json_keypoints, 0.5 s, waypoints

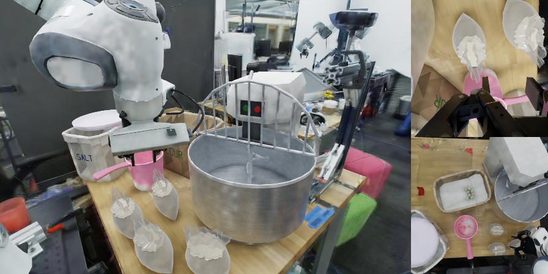R 355 -42 253, 6 42 -91, -97 26 6, 48. Camera 218 -506 508, 54 74 -40, 80 -60 -4
{"arm": {"points": [347.9, -92.2, 361.6, 387.8, -50.7, 251.0, 322.1, -33.3, 254.7]}}

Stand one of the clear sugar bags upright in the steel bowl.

{"arm": {"points": [286.1, -59.5, 286.1, 318.4, -0.4, 181.1, 250.4, -2.8, 180.9]}}
